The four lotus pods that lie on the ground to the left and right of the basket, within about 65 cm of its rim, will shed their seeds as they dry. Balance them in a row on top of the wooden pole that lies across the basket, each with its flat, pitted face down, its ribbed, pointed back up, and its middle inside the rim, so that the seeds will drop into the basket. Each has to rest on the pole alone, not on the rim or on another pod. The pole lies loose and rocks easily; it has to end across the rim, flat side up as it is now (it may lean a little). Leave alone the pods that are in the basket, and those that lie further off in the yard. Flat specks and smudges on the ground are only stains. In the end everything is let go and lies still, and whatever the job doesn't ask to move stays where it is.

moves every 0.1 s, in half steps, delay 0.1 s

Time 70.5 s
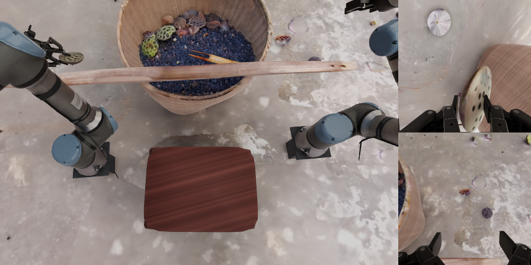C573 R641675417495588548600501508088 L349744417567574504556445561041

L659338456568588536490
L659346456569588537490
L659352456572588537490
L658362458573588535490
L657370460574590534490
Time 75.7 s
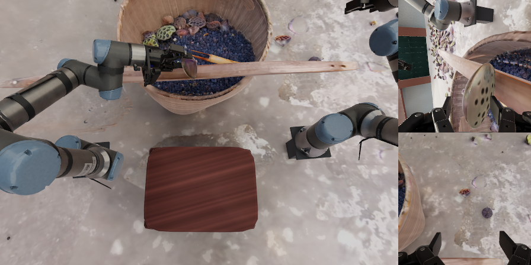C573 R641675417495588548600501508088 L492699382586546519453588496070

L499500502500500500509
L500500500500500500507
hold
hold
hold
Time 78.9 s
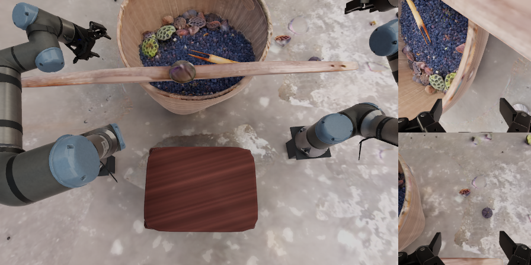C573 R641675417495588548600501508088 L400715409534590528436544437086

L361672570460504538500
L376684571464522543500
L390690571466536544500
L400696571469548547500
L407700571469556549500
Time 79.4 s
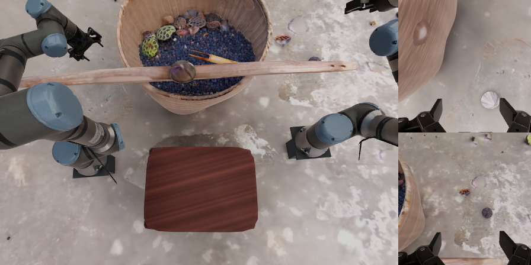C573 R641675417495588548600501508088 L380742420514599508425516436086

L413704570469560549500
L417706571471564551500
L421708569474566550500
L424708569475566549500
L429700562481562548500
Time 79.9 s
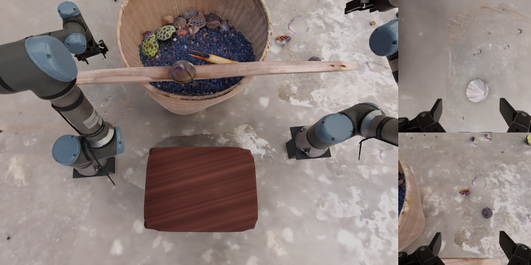C573 R641675417495588548600501508088 L368770429491599494409489460086

L432692554486556544500
L440668543493544537500
L448646532498536530500
L460614521502524521500
L469588512504516515500
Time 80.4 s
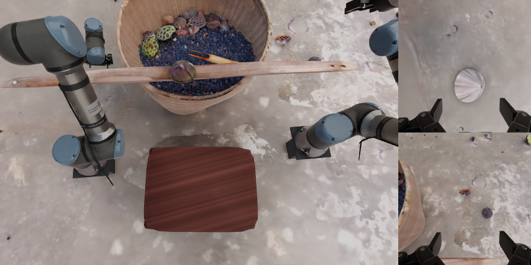C573 R641675417495588548600501508088 L358799438467594493407466488086

L481558506504510508500
L489534502502506504500
L494518501
L497510500
L498506499
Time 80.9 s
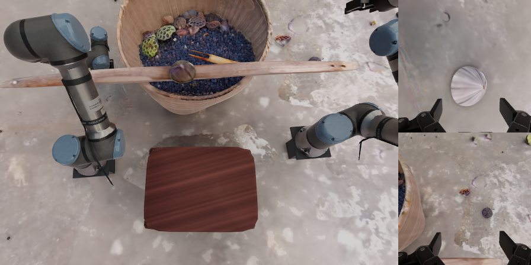C573 R641675417495588548600501508088 L355806439463593496407463492086

hold
hold
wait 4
L494512501500492500500
L489528502500484500500
L484540506500472500500
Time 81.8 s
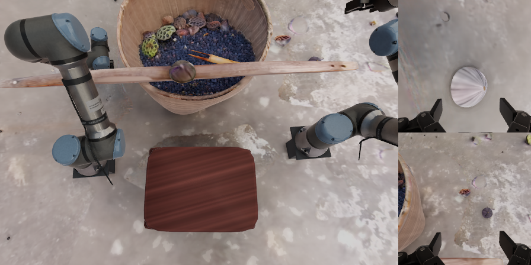C573 R641675417495588548600501508088 L355807438463593496408463490086

L480548508500462500500
L475558507500462500500
L472568505500464500500
L474564501500474500500
L478558499500484500500
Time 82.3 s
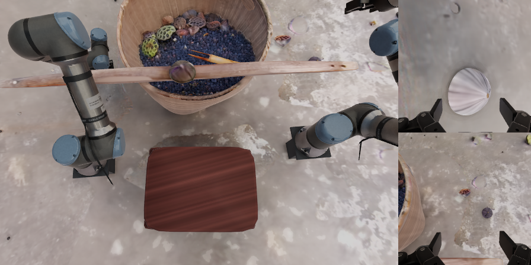C573 R641675417495588548600501508088 L351816439465593489411463474086

L484542498500492500500
L490526500
L494514501
L496506502
L499502502
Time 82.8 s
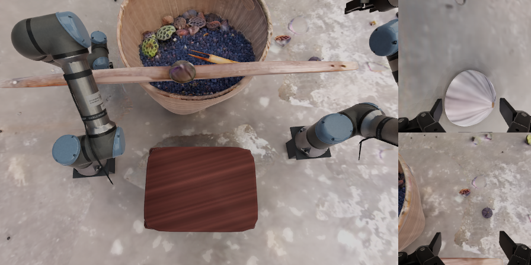C573 R641675417495588548600501508088 L350821438465593488412463471086

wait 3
L499502502
hold
hold
L500504500
hold
L498504499
L498504499
L498504499
L498504499
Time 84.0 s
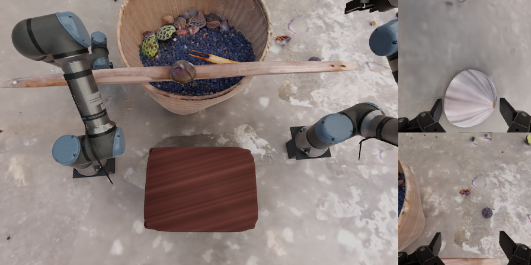C573 R641675417495588548600501508088 L349822439465593488412463471086

hold
hold
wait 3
L500500500500500500492
L501500498500500500492
L500500500500500500460
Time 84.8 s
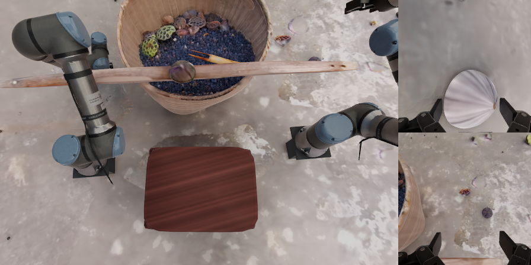C573 R641675417495588548600501508088 L349822439465593488412463471086

L500500500500500500460
L500500500500500500460
L500500500500500500460
L501496498500500500460
L501496498500500500460
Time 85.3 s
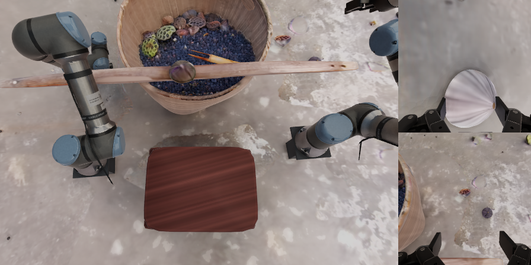C573 R641675417495588548600501508088 L349822439465593488412463471074

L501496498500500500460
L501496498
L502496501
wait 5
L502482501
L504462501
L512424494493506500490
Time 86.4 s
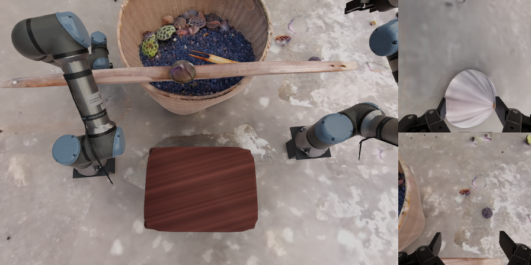C573 R641675417495588548600501508088 L349821439465593488412463471074

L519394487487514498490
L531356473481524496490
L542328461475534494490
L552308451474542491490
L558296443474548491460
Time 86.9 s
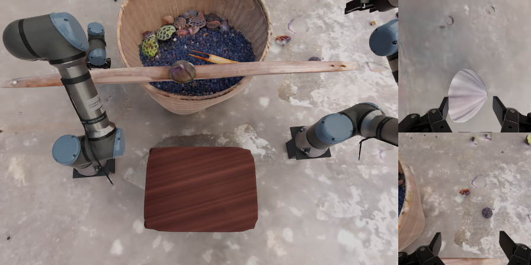C573 R641675417495588548600501508088 L353803437465592485409463481066

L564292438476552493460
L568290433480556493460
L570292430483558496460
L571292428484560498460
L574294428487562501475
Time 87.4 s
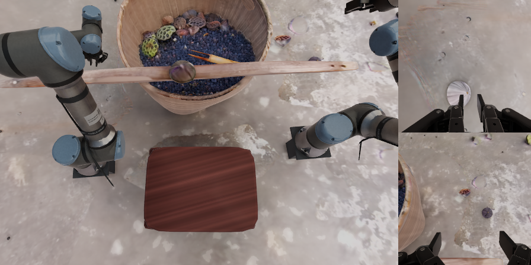C573 R641675417495588548600501508088 L362772428464592484407466511020

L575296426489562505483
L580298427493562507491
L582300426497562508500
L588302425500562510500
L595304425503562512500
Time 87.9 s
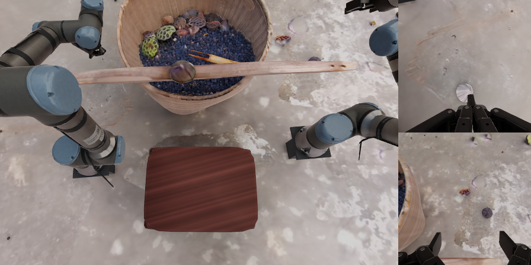C573 R641675417495588548600501508088 L374741418458590492416465541000

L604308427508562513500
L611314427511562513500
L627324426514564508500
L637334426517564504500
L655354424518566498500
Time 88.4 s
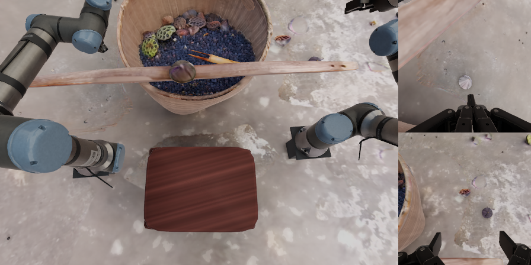C573 R641675417495588548600501508088 L391712407453588511436458564000

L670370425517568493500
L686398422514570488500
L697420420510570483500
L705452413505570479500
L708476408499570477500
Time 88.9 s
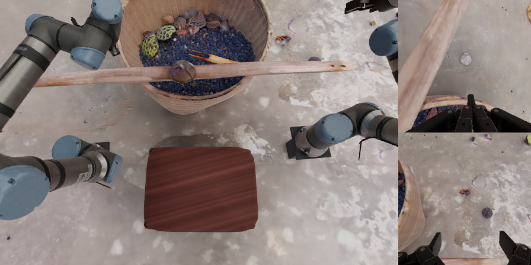C573 R641675417495588548600501508088 L417694396465588533460454579000

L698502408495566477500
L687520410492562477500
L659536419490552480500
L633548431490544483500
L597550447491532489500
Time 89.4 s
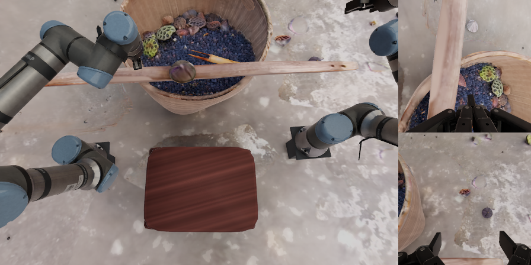C573 R641675417495588548600501508088 L448694381490592539485460590000

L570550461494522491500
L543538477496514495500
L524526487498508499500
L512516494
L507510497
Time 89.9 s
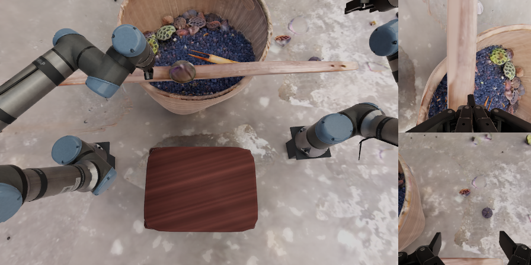C573 R641675417495588548600501508088 L456699377497593537492463592000

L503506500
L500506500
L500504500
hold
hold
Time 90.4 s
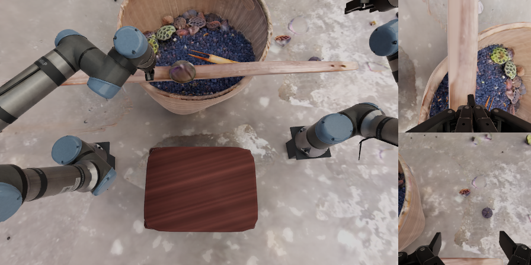C573 R641675417495588548600501508088 L457700377496593537493463593000

hold
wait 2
L485498514501492496540
L470498528503486492540
L438498556506474485540
L411496579511464478540
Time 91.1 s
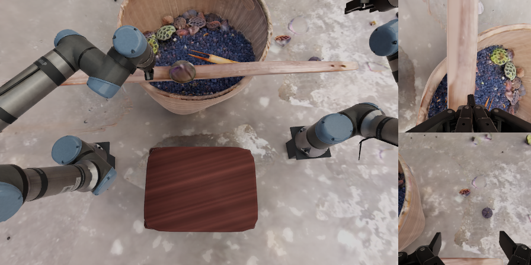C573 R641675417495588548600501508088 L455700378496593537490463592007

L376498605516462477540
L348498623521460478540
L325506631525474489540
L310512632527486500540
L302530626523500512534
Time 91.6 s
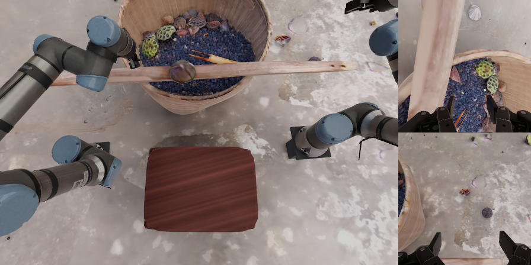C573 R641675417495588548600501508088 L437700394499590544470457585060

L298544621516510522519
L305572614506510526508
L313596610496510527507
L333630599484488516500
L349656591476468503500
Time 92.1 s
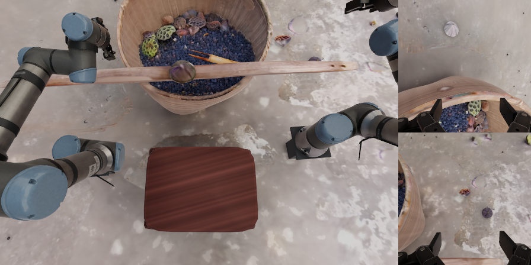C573 R641675417495588548600501508088 L408709412491586550477449583087

L368670578471440489500
L384678569468418480500
L399672558470400476500
L411662552472390477500
L421652545476384483500
